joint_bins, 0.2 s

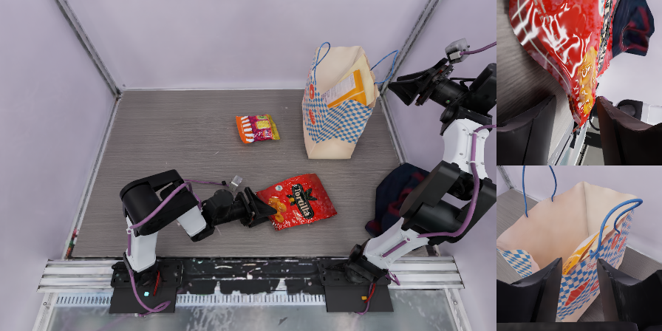R joints -35 98 84 6 -75 -4, 442 -411 331, 76 65 -3, 65 -76 -7, 40. L joints -54 114 25 68 13 -86, 178 -64 30, 35 -86 -36, 16 -33 93, 44. Camera -115 -6 855, 50 1 -87, -1 -100 -1

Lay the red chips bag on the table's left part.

128 128 128 128 128 128 115 127 129 132 125 127 128 130
